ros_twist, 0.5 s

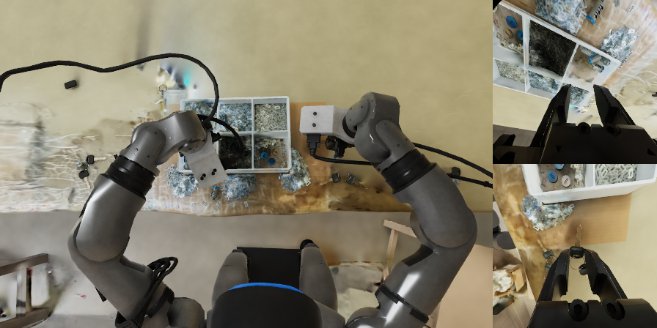R 336 -120 63, 1 23 -97, 99 -10 -1, 20. L 325 139 89, 16 8 -98, -42 91 0, 34. Camera 150 6 701, 21 6 -97, 1 -100 -6

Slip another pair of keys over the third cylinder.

right_twist: {linear: {x: -0.028, y: -0.011, z: -0.018}, angular: {x: 0.03, y: 0.02, z: -0.13}}
right_gripper: {position: 0.000}
left_twist: {linear: {x: 0.000, y: 0.000, z: 0.000}, angular: {x: 0.00, y: 0.00, z: 0.00}}
left_gripper: {position: 0.034}
